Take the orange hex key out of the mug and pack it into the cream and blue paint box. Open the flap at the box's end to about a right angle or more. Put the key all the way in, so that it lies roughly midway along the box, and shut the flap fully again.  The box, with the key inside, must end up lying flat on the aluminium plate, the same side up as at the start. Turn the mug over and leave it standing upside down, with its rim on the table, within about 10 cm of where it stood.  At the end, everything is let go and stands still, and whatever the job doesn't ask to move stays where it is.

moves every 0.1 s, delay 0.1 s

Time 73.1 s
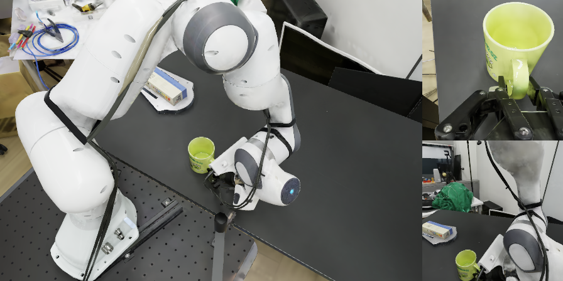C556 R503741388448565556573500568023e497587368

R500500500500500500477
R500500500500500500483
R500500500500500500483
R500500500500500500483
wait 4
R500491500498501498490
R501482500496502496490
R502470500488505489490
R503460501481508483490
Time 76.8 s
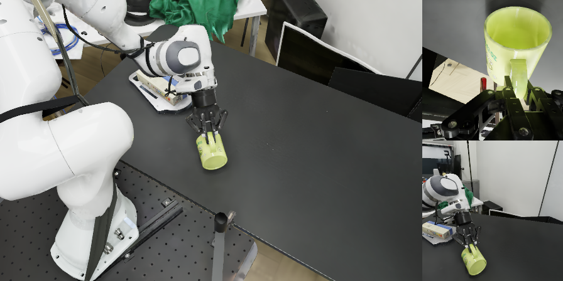C556 R502725400516578439597498523017e414591402

R508508501497498501490
R508506501497498501490
R507505501497498501490
R507505501497498501490
R507505501497498501490
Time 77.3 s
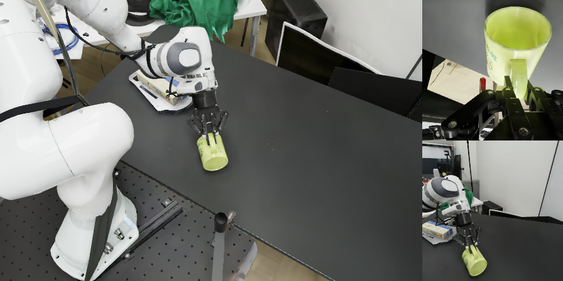C556 R502726400516578439597498524017e414592403

R507504501497499501490
R506503500
R503501500
hold
hold
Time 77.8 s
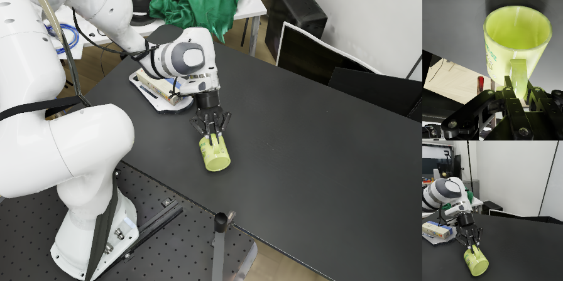C556 R504727401516576437597500524017e416594404

R498501500
R498501500
R498501500
R498501500
R498501500
R498501500
R498501500
R498501500
R498501500
R498500500
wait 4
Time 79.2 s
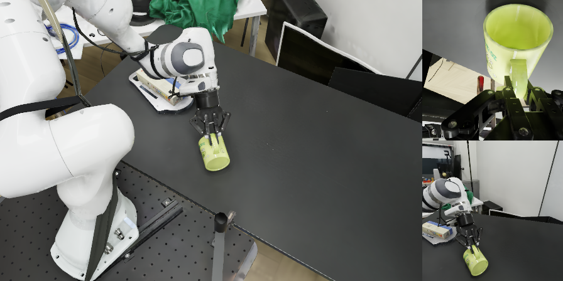C556 R504727401516576437597500525017e416594404

hold
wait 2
R501500500501500500523
R501500500501500500523
R501500500501500500523
R501500500501500500514
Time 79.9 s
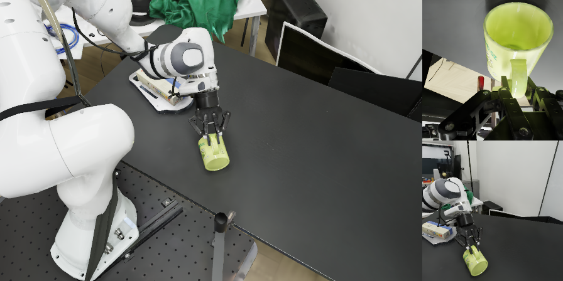C556 R504727401516576437597500525030e416594404

R501500501501500500505
hold
hold
hold
hold
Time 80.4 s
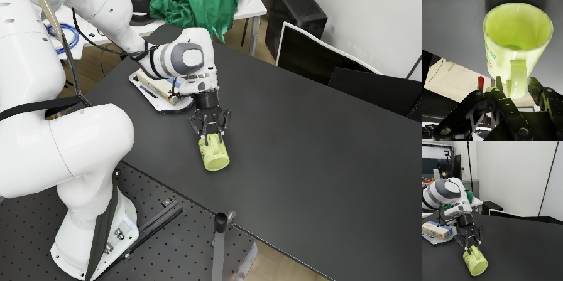C556 R504727401516576437597500525040e416594404

hold
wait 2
R499499500506499502500
R499499500513499504500
R498498500523499507500
R495496500531500510500
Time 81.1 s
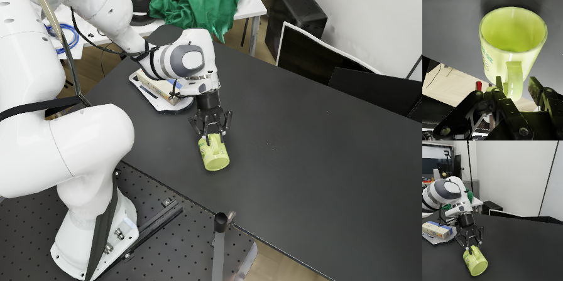C556 R505728401517580443597498525040e418591403

R493494500535500512500
R490494501538501514500
R489493504535500514500
R490491508532500512500
R493489511528499510500
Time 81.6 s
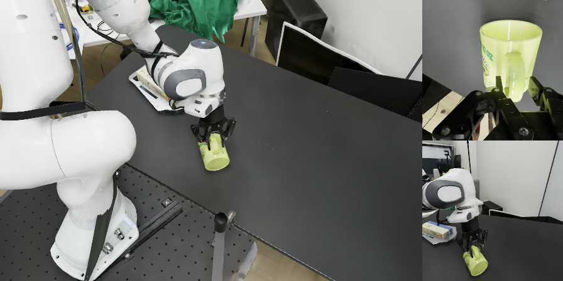C556 R505729399508597477597497524040e434575394

R494489513526499508500
R495491513524498507500
R497493512524498506500
R500494511525498506500
R502494511527498507500
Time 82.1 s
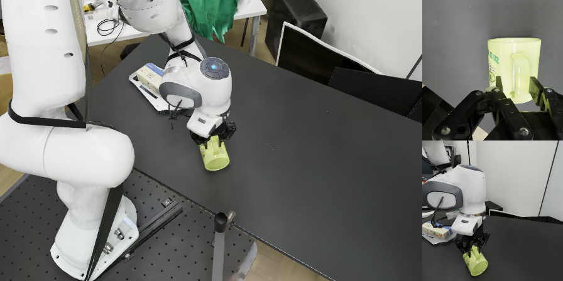C556 R502728400499600507597500523040e456565381

R505495515533498508500
R505495519539498509500
R507495520539499508500
R509495516537499506500
R507496513530499505500
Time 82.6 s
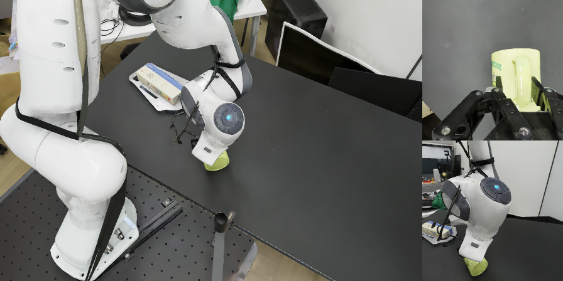C556 R501727401488589544597502524040e469563371

R505499511525499504500
R503502511519499503500
R502503511514499503500
R503503510510499502500
R504503510507499501500
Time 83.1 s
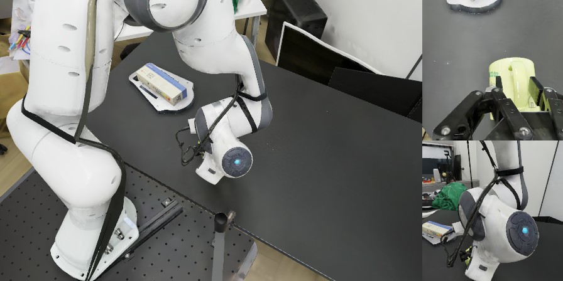C556 R501726402484574565597500524040e478566366

R506502509505499501500
R507502508504500501500
R507502508504500501500
R506503506
R504503503
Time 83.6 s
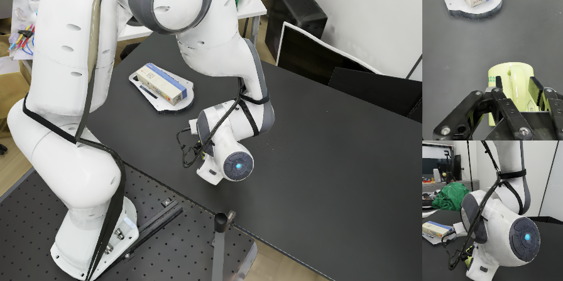C556 R502726404483572568597500524040e479567367

R502503501
hold
hold
R498498500
R498498500
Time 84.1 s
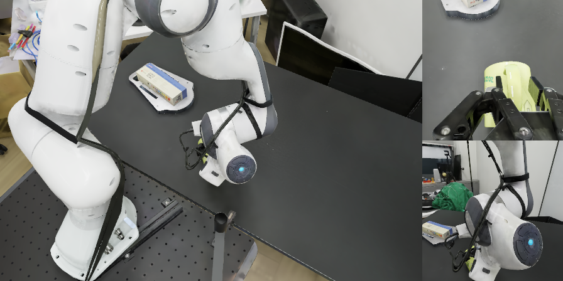C556 R503727404483571569597500524040e481568367

R498498500
R498498500
R498498500
R498498500
R498498500
R499498500
R499498499
R500498499
R500497499
R500498499
R500498499
R499498499
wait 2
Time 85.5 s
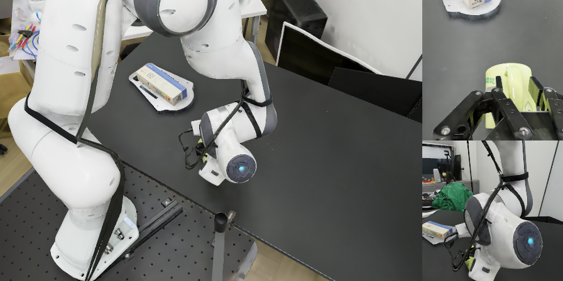C556 R503727404483570569597500525040e480568367

hold
hold
R501501499499500500460
R501501499499500500460
R501501499499500500463
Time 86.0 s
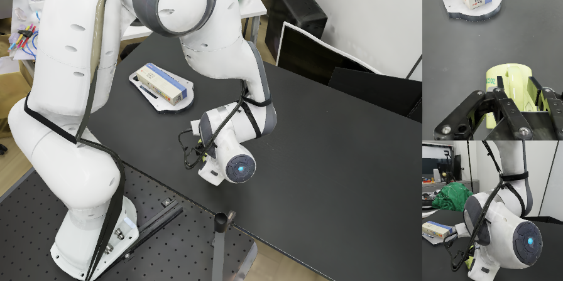C556 R503726404483570569597500524032e480568367

R501501500499500500473
R501501500499500500482
R501501500499500500482
R501501500499500500482
hold
hold
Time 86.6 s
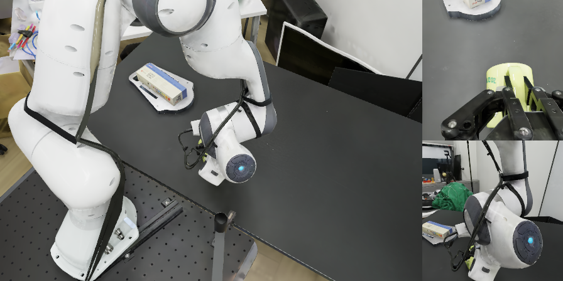C556 R503726404483571568597500524018e480567367

hold
hold
R500493503497500499490
R499485504493501498490
R498479509484501496490
R494474515477502494490
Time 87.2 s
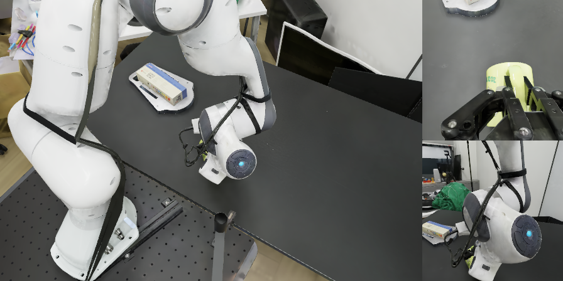C556 R504726403485576563597500523018e476565367

R490474522470502493490
R487477526467502492490
R487484523470502493490
R490492519474503494490
R495500511478503495490
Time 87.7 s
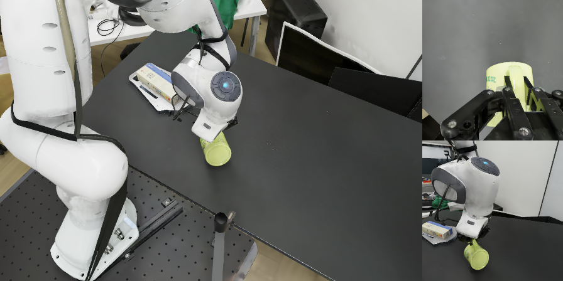C556 R503719410494595531598500522018e461559370

R497506503480504497490
R498510498480504497490
R498513495480504498490
R497515495477503497490
R495518496474503498490
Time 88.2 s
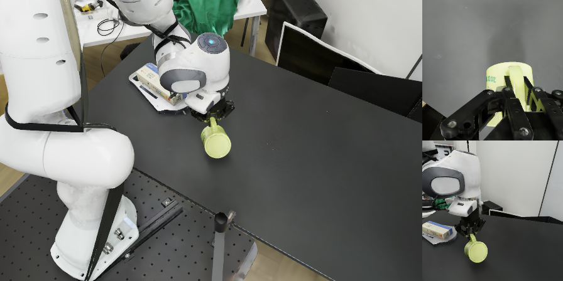C556 R502719415502600505598498519018e450561378

R498522499467504497490
R503526501461504496490
R509531500458504494490
R515534499456503492490
R518536495459502492490
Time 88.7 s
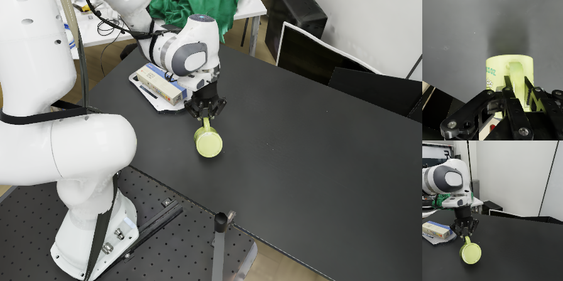C556 R497725418503594467599502514018e436573392

R519536492462502493490
R517537485467502495490
R515538480471502496490
R511533481477502498490
R508527484482502500490
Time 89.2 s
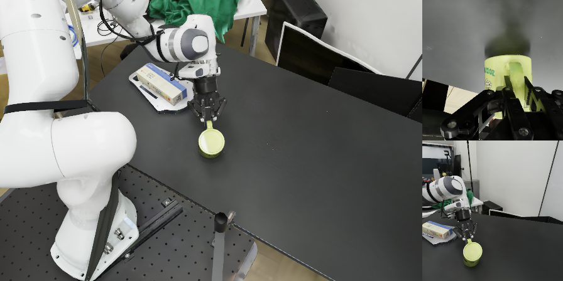C556 R501734420510578438599497513018e430594406

R505521487487502502490
R503516488490502503490
R502513488492502503490
R500512488493502503490
R499509487494502503490
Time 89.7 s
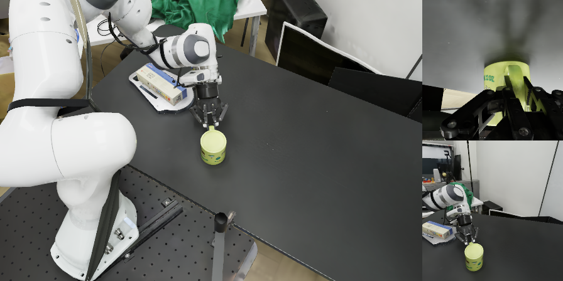C556 R502739420511573433599496513018e431604410

R499507487494502504490
R498505486494502504490
R498504486494502504490
R498504486495502504490
R498504486495502504490
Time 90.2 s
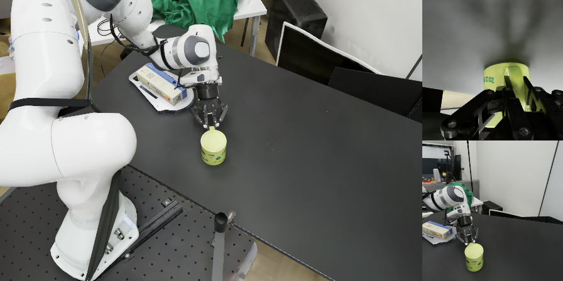C556 R502740420511573432599496512018e431605410

R498503488495501504490
R499502492496501503490
R499500497498499502490
hold
R499499501
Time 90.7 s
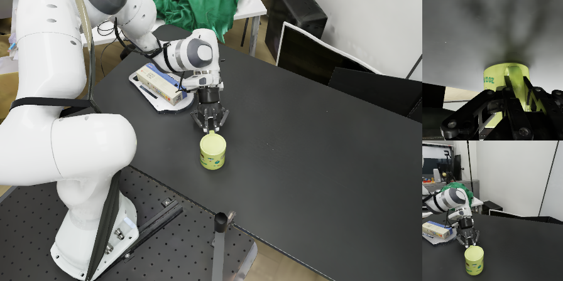C556 R502741416508570429599499510018e433607411

hold
hold
hold
hold
hold
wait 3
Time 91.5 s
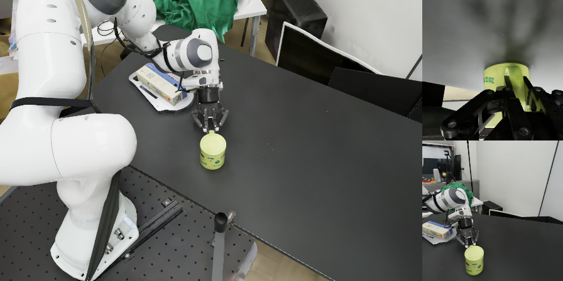C556 R502741416508570429599500511018e433607411

hold
R501499500501501500532
R501499499501501500532
R501499499501501500532
R500499499501501500523
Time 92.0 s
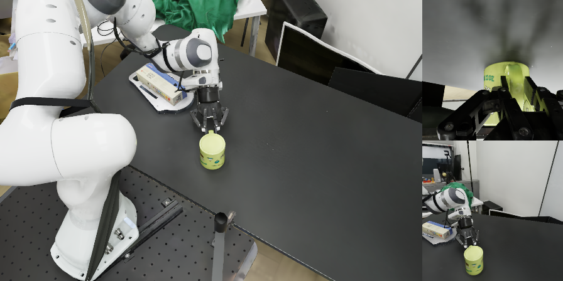C556 R502741417508570429599500512032e432607411

R499500499500501500513
hold
hold
hold
hold
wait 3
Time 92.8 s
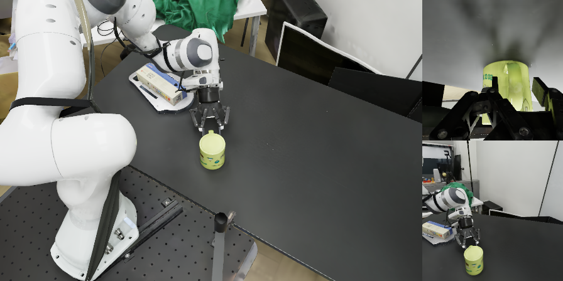C556 R502741416508570429599500511049e432607411

hold
R498492510
R497483519
R496470525505500501500
R497459528509500501500
R498453520514500501500
R497451510518500502500
R496458502520500503500
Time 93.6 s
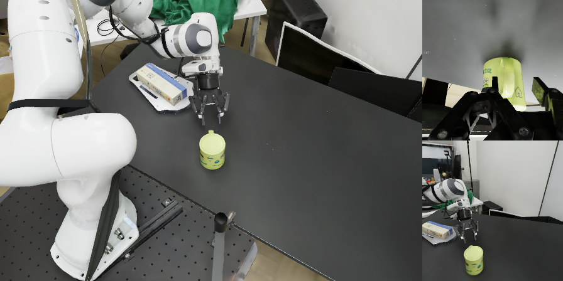C556 R502729426508578438599498511049e432597407

R495464496519500504500
R494473495515499503500
R495481496512499503500
R496489498508499502500
R498495499505498501500
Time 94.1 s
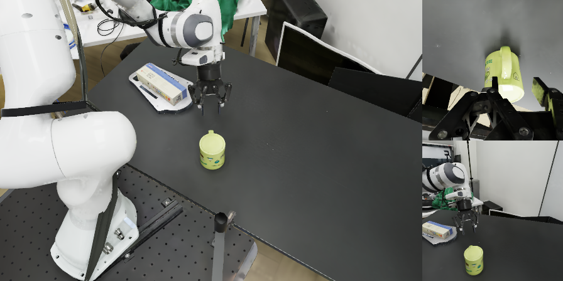C556 R501719425504588452600500509049e432581399

R500498501503498500500
R502499502
R502500503
R503499503
R503499503
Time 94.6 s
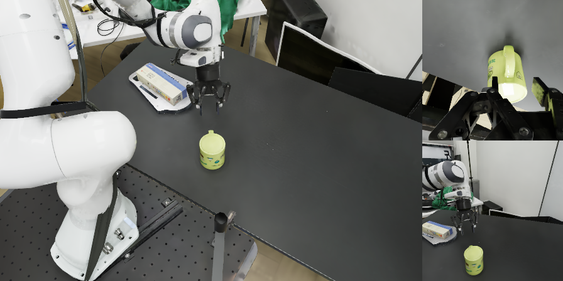C556 R500719425504589454600501510049e432578398

R503499502
R502500501
hold
hold
hold
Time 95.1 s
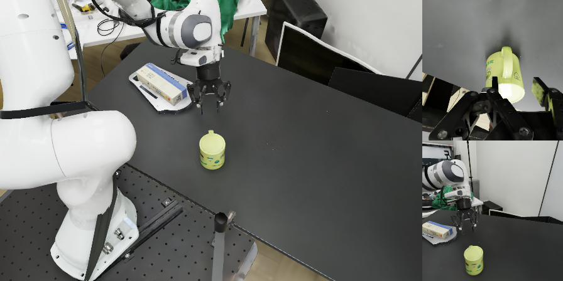C556 R501719425505589455599500511049e431578397

hold
hold
hold
hold
hold
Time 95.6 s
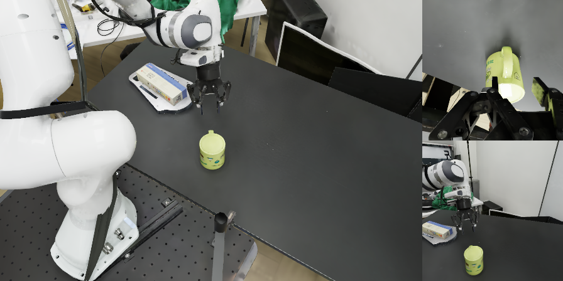C556 R501719425505589455599500511049e431578397

hold
hold
hold
hold
hold
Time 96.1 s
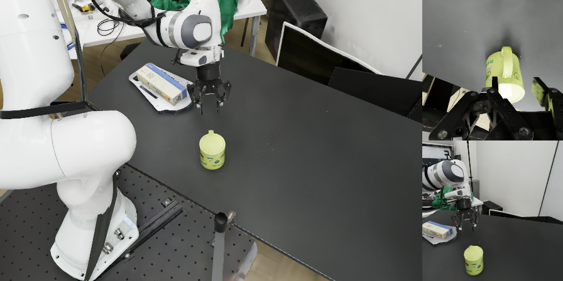C556 R501719425505589455599500511049e431578397

done
